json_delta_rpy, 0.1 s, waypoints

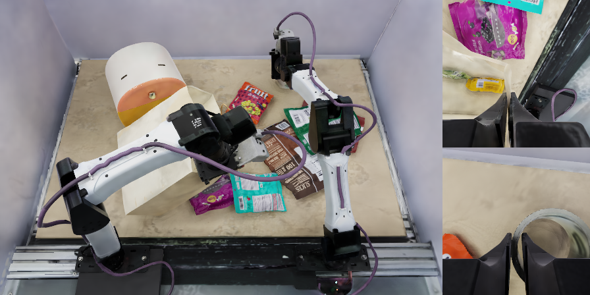R 652 -201 68, 80 10 -59, 12 -99 0, 12. L 155 28 241, 13 -18 -97, -94 -32 -6, 2. Camera -171 0 972, 48 0 -87, -1 -100 0

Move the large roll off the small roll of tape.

{"right": {"position": {"x": 7.4, "y": 9.7, "z": 16.0}, "rotation": {"roll": 0.5, "pitch": -3.9, "yaw": 0.3}, "grip": 0.07}, "left": {"position": {"x": 0.1, "y": -0.2, "z": -0.3}, "rotation": {"roll": 0.2, "pitch": -0.2, "yaw": 0.0}, "grip": 0.00}}
